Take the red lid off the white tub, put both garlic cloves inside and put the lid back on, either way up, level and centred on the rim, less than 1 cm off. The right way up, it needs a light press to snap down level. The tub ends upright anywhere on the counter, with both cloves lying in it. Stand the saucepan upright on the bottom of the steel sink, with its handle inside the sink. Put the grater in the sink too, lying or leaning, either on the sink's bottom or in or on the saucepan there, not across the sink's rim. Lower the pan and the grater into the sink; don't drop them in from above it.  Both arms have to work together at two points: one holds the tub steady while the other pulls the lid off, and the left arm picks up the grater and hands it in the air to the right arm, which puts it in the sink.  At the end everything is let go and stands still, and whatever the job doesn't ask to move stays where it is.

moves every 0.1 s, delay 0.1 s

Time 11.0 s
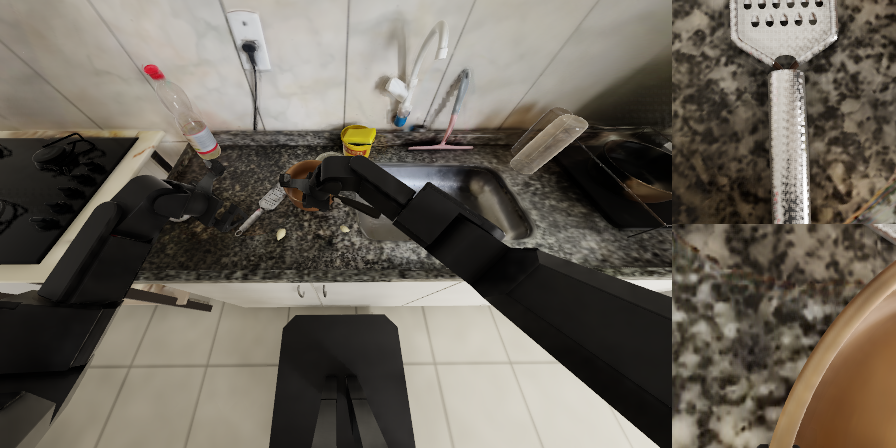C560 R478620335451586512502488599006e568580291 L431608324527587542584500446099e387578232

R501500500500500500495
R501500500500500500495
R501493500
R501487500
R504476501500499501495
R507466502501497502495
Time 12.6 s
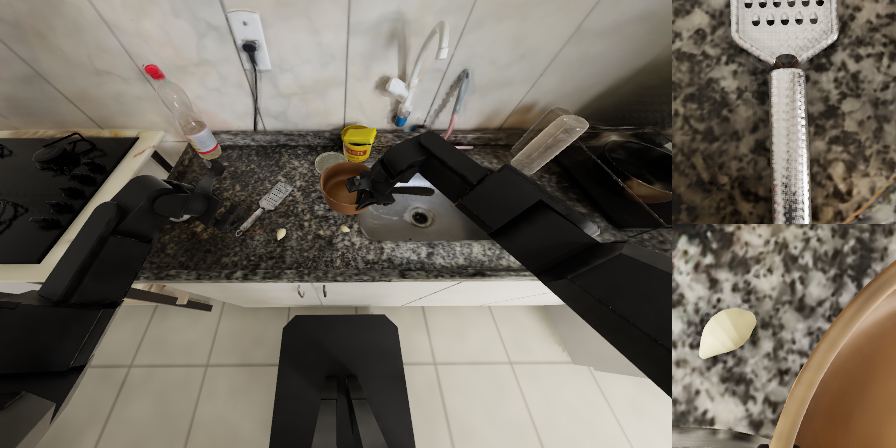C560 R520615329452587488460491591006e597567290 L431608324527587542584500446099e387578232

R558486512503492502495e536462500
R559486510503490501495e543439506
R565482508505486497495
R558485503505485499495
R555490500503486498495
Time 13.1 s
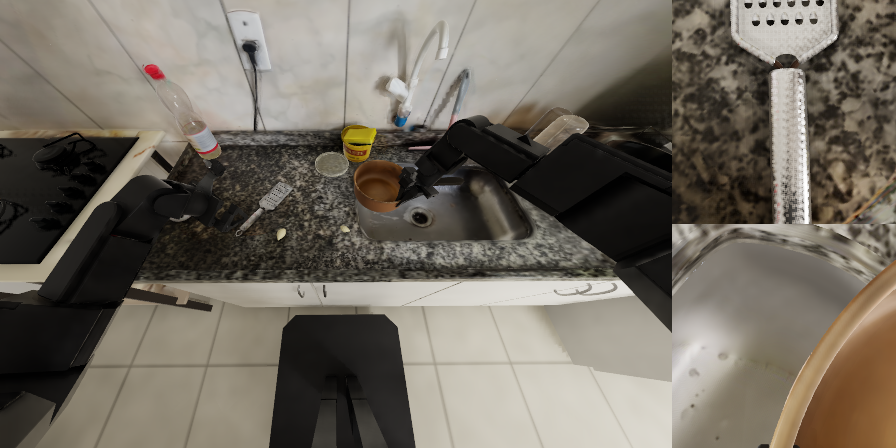C560 R548614331452585479444488582006e612549290 L431608324527587542584500446099e387578232

R555494498501488497495
R541492502502492498495
R528489506503496499495
R514488509503499500495
R507489508
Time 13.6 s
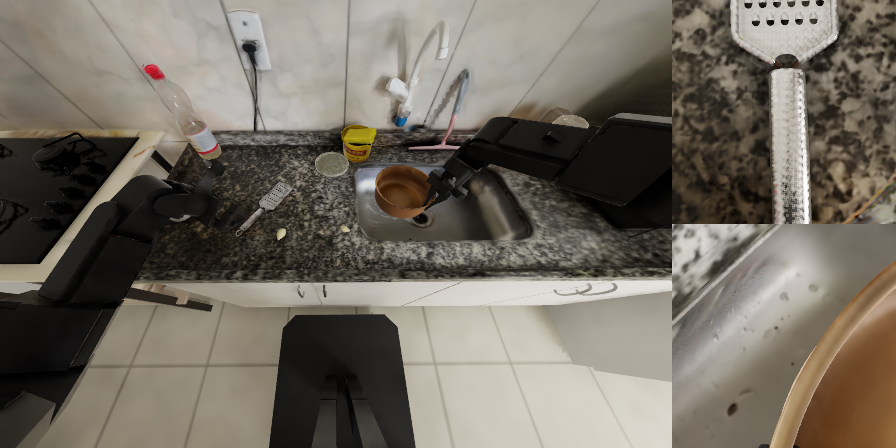C560 R566616328459586471430490571005e617534290 L431608324527587542584500446099e387578232

R504488508503501501495
R503488508503501501495
R503488508503501501495
R503488508503501501495
R503490507
R501494504
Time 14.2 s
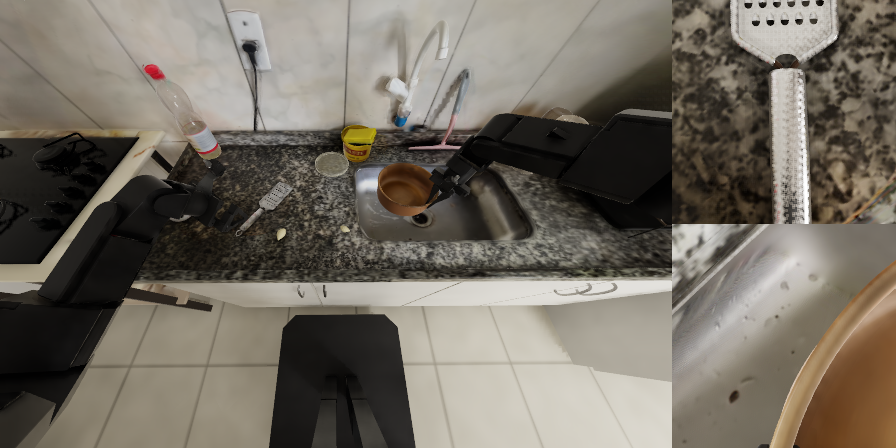C560 R568614330459587472430490571005e618533290 L431608324527587542584500446099e387578232

R499496502
R499497501
R499498501
hold
hold
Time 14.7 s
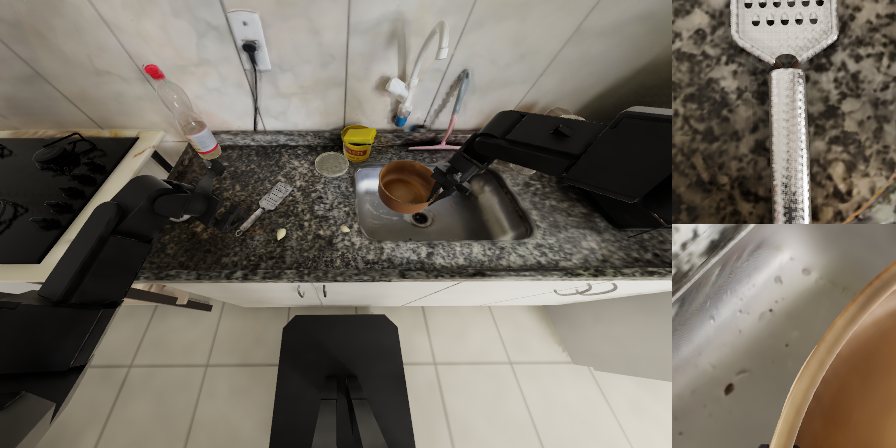C560 R568613331458587474431488571005e618533289 L431608324527587542584500446099e387578232

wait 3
R501506500
R502513500
R504528499
R506543497
R504554492496501498495
R498554492496500499495
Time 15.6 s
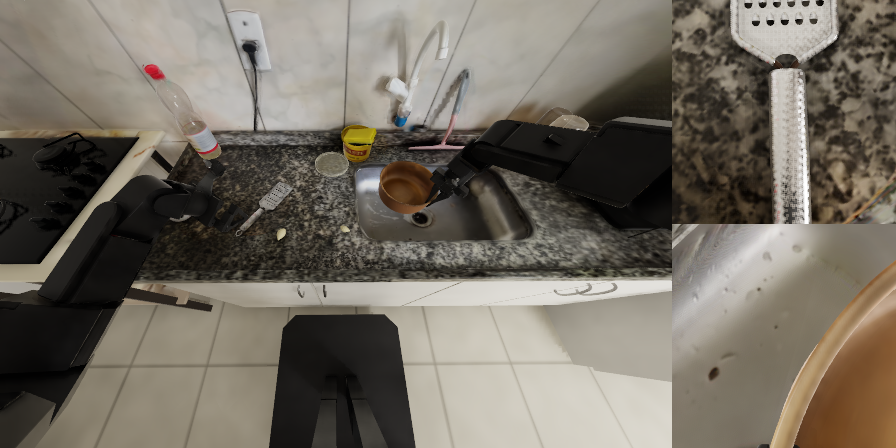C560 R570621333457587477431484571005e617536289 L431608324527587542584500446099e387578232

R497553493496500499495
R499552494497501498495
R500548494497501498495
R500545492497500498495
R500537493497500498495
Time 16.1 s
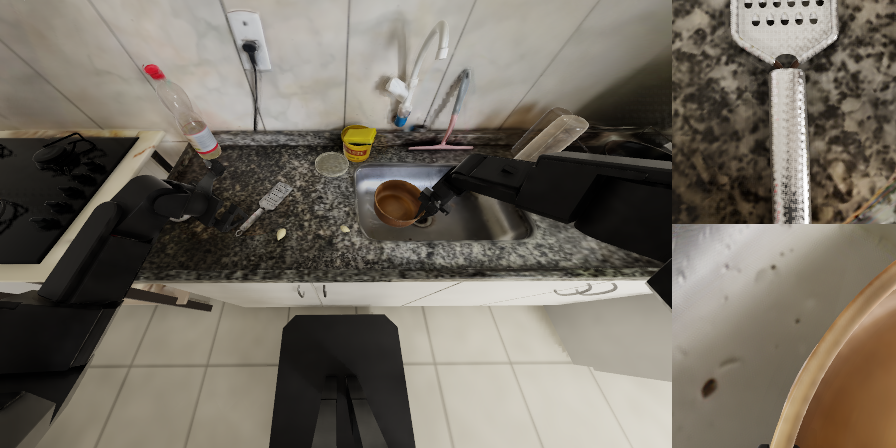C560 R569641333457587476431485571005e610548292 L431608324527587542584500446099e387578232

R499531492497500498495
R499525492497500498495
R498522492497500499495
R498517492
R497513491
